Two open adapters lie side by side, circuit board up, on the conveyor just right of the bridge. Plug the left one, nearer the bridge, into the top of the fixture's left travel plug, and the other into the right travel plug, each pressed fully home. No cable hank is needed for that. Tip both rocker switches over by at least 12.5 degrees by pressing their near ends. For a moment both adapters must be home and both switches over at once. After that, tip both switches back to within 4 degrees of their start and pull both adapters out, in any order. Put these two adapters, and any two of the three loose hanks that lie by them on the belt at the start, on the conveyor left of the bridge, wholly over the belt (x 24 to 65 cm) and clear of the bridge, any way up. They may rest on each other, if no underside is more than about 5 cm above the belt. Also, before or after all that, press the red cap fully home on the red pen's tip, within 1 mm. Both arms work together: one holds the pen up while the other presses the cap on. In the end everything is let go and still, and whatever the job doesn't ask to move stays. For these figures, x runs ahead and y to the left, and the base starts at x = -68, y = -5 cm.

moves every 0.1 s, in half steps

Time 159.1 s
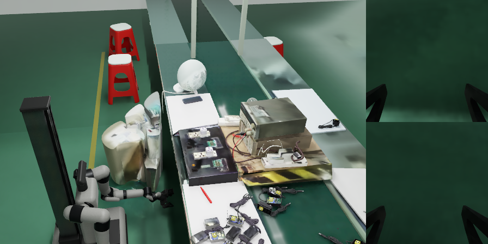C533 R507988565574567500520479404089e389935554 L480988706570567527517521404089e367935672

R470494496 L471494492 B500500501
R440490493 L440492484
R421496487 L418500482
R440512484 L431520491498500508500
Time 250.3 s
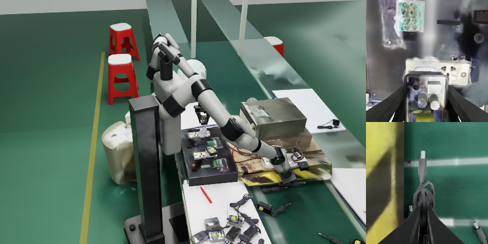C533 R638799562549586517513512402008e553701542 L531776663505595470402499481042e471674715

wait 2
L512498527497490497490
L523498556495480496490
L528504580497472497490
L521508577496472498490
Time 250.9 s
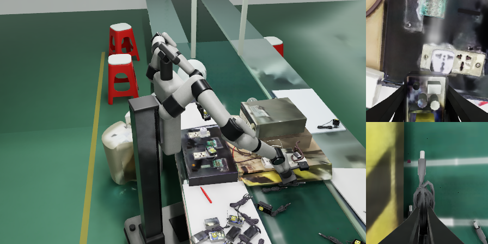C533 R638799562549586517513512402008e553701542 L536775673512594468405501468042e467673715

L520508568495474498490
L523508571495474496490
L525508572495474496490
L521510571495474498490
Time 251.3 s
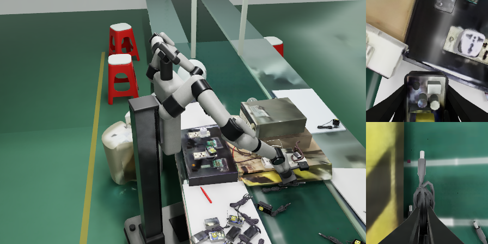C533 R638799562549586517513512402008e553701542 L542775687520592467412502452042e465673715

Re505492509 L524510570495474498490
Re505490509 L525512568495474498490
R509494500 L527514567495474498490
R511490509 L526516564496474498490
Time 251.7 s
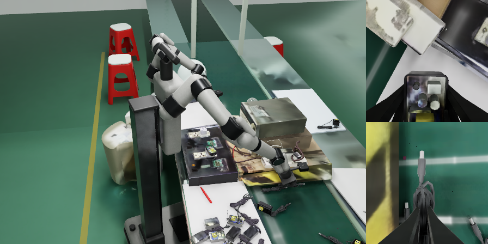C533 R638800561548586515512511401008e554700542 L548776701528591469422502437042e465675716

R504496506 L531522559496474498490
L535526555495474498490
L535526550495476498490
R480480491504500500493 L536528547495478498490
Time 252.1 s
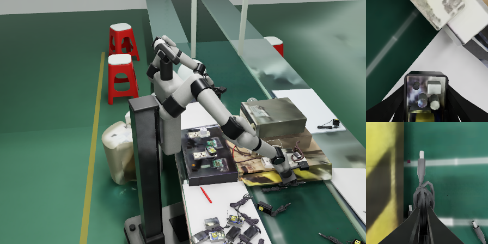C533 R638799562548586517513513402008e553698541 L555779714535589472435502424042e469680718

R464456482509498500493 L541532546495476496490
R460436471510498498493 L542534545495476496490
R465430460509500495493 L541540540493476497490
R459434469509500495493 L546540540493476497490e533556506
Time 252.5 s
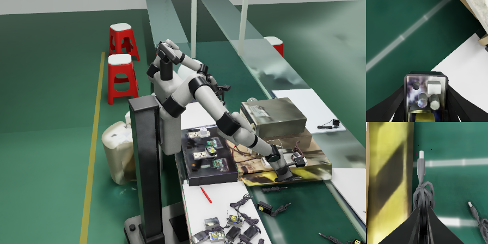C533 R630788560549583525515520403008e546688534 L564783725544587476449501414042e474687719

R456442476510500498493 L547542538495476498490
R453446482511500496493 L541548536494476499490
R452448485511500496493 L539554535493476501490
R445452491510498498493 L544550535494476499490
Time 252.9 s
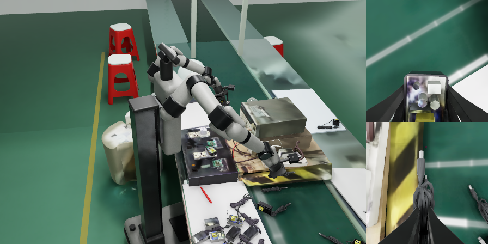C533 R620779558550580532517527405008e538678529 L574789735550585481464499407042e482697718

R444458499511498496493 L547546532495476498490
R442462507511500496493 L548548530494474499490
R437468509512500499493 L545550531494474499490
R437468514512498499493 L533550515494484499490
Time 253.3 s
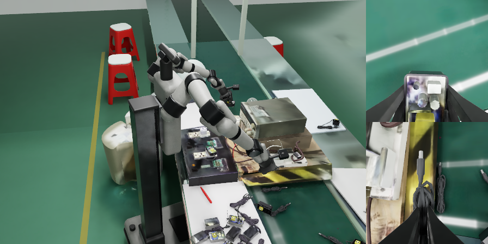C533 R608772561551576540519535408008e529670526 L583795744555582487482497402042e492706714

R437468514511500496493 L519552502497494501490
R435472519511498496493 L510554498497496503490
R434472521511498496493 L505552493
R435470517509498495493 L503550488
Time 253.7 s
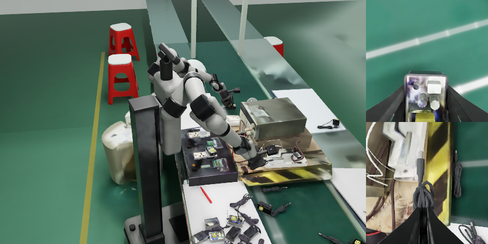C533 R595767566552572546520542412008e520664525 L586803746555582488486496401042e498712711

R435472519511498496493 L500552485
R436474522511498496493 L498540486e507528488
R437474525511498496493 L498526486e500520496
R440474526511498496493 L497516488
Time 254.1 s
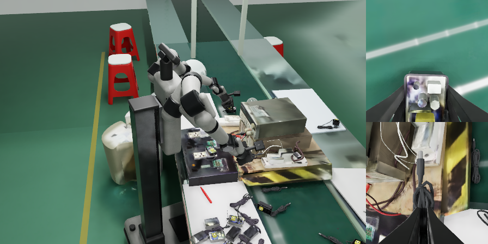C533 R582763572553567553522549416008e511659525 L586808745556582488485496401042e500716708

R443476530511498496493 L494516493
R444478537511496496493 L494516493
R451480537511496496493 L496518489
R455482542511498496493 L495516491499502502518
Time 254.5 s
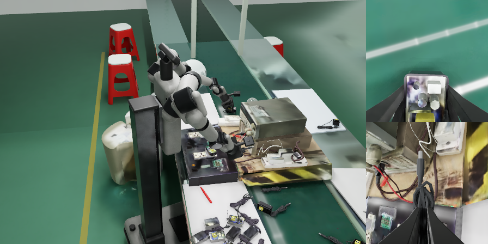C533 R571759579553561559525555420008e504657525 L586808745556582488485496401043e500716708

R457486549511498496493 L495514491499502502518
R459488548511498496493 L496512494499500502517
R467492551511498496493 L494512493
R467494560512498497493 L494510493
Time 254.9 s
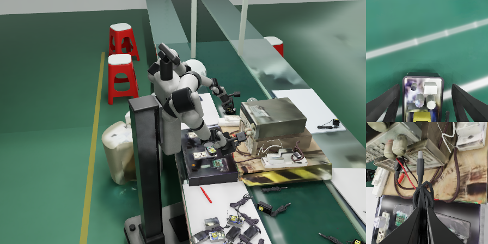C533 R564757589555554564528560425008e504658525 L586809745556582487485495401059e500716708

R467498564512496499493 L495508496
R471502566511496500493 L487476501
R477502566509496500493 L476446505
R476502575512496499493 L467426516
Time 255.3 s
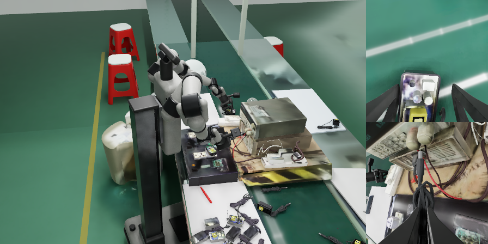C533 R560757601555548569530565430008e512663524 L583806740554583484483492402059e495714711

R482502551507496499493 L478438534507496499500
R479506554508496501493 L478444516502496496500
R482504562510498498493 L469448486493498497500
R473506580512494499493 L460444476490498498500
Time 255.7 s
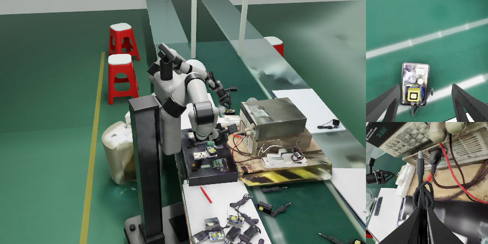C533 R558757613554542572532569435008e523672525 L579796739556581482483490402059e486706717

R472506577511494500493 L456442485491494496500
R477508573511496500493 L461442474490494493500
R479506574512496499493 L458452462487496494500
R485504550508496497493 L470470478491498496500
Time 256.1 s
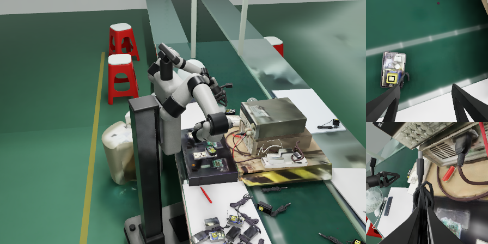C533 R553758626553536577534574442008e537687529 L571787731559577477485482403059e475698720

R485502550507496499493 L473466482492496494500
R488504556508498497493 L468456468488494493500
R480502574512496497493 L462452453485496494500
R482502551509498500493 L474466480491496496500
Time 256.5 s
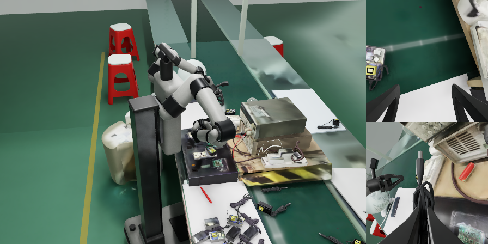C533 R551759637552531580536576446008e544698535 L565781723562573471486474405059e467691720

R490500522 L476466481492496494500
Re511494514 L470460463488496493500
R503500497e510488513 L461458450485496494500
L475470478492496494500
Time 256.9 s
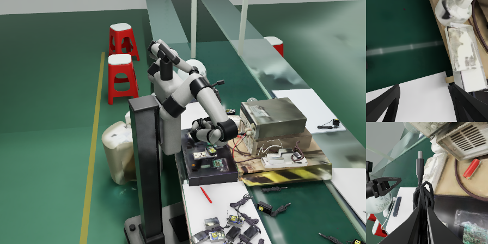C533 R550759638552531580536577447008e546700538 L559775715565567466486466407059e461685719

L477472477492494494500
L472468459488494493500
L462466442484496493500
L478476475491496496500
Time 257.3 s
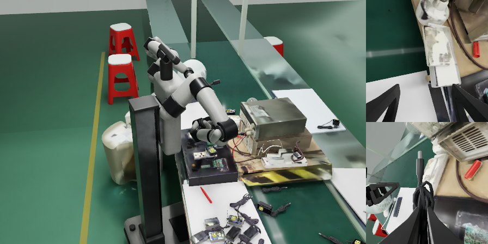C533 R550759639552531580536577447008e546700538 L554770706569562461487459410059e455681718

L478478475491496496500
L474476454488496493500
Re507492510 L465474436484496493500
Re509492510 L480484467489496495500
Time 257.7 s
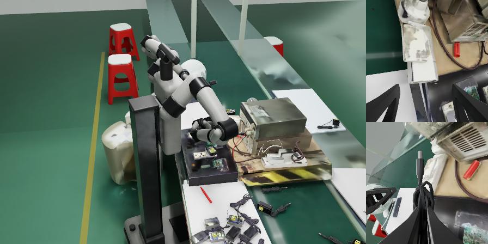C533 R550759638552531579536577447008e547699539 L549766697572555458486452413059e451677716

L481486470491496496500
L475486452487496494500
L464488432481496494500
L478494462488496497500
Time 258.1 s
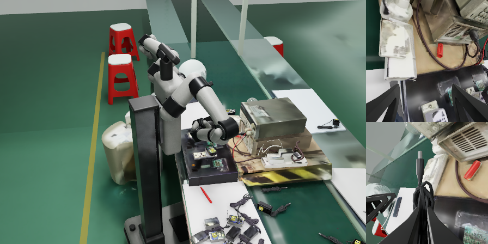C533 R550759639552530580536577447008e547699539 L545764687575548455486445418059e449675715

L479494462488496497500
L475490447487496494500
L466494428483496495500
L477500457490498498500
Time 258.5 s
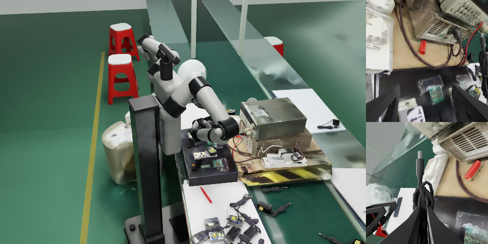C533 R550759639552530580536577447008e547699540 L540763676577541451485438423059e447675714

L480496461491496496500
L477494448488496493500
L465496430483496495500
L477498457490498498500
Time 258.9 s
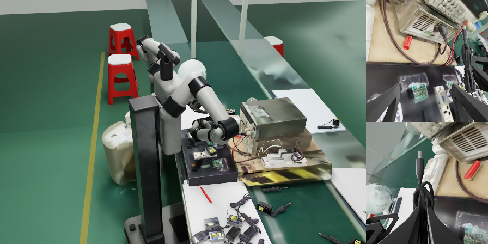C533 R550759639552530580536577447008e547699540 L535762666580534450484432428059e447678714

L483494455489498495500
L480492447488496493500
L467496426483496495500
L481496450488498497500
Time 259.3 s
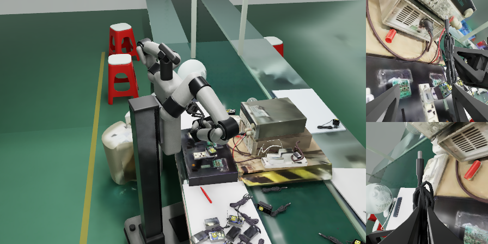C533 R550759639552531580536577447008e547699540 L530761656582527449483427434059e447682714

L486494452486498496496
L484492443485496494500
L475496428481498494500
L496500439486498496500
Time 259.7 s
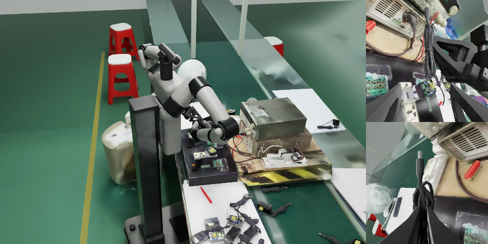C533 R550759639552531580536577447008e548699540 L527760645583518448480422441055e449690716

L518506449495498498500e541558507
Re506494507 L534504458e548552506
Re506494507 L542500470
L546498485
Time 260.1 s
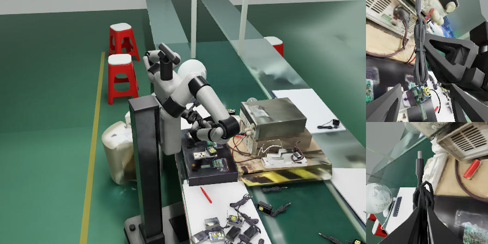C533 R550759638552531580536577447008e548698540 L532761637584516448480421442055e456700717

L522504490
L517506492
L516508494
L518506493
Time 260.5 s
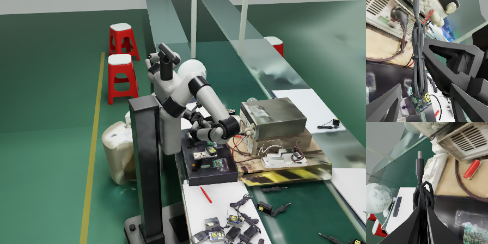C533 R550759638552531579536576447008e548698540 L536761635584516448479421442055e459704717

L514506493
L514506493
R497498503 L515504491
R494498504 L517502490e522508499
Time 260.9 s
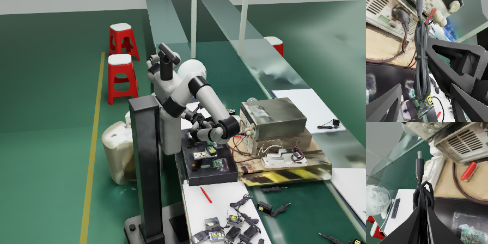C533 R551759638554531579536576446008e548698540 L538763634584517448480421441055e461706716

R493498506 L512500492e520504500
R493496506 L509494495
R493496506 L507492499
R494498504 L505492498
R494498504 L505492498
R493498506 L505494498
R493498506 L505494498
R494498504 L505494498
R494498504 L503494497
R494498504 L503494497
R494498504 L505494498
R494498504 L505492498
R494498504 L503494497
R494498504 L503494497
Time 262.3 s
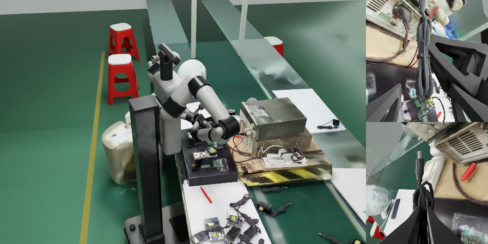C533 R552759638554531579536576446008e548698541 L539764634584518448481421441055e463706716

R494498504 L503494497498500499460
R494498504 L505494498498500499460
L504496502500500500460
L501494498501502498480
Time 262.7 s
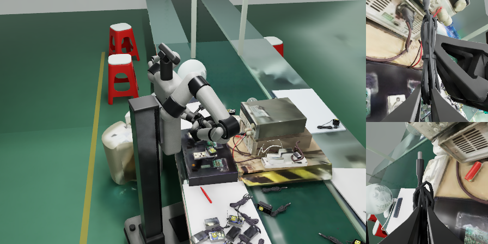C533 R551758639552530580536577447008e548698541 L539765634584519449483421441010e463707716

R502504496 L501488494499502497491
R502504496 L502490496499502497491
R499504497 L502490496499502497491
R501504498 L500492496
R499504497 L500492496
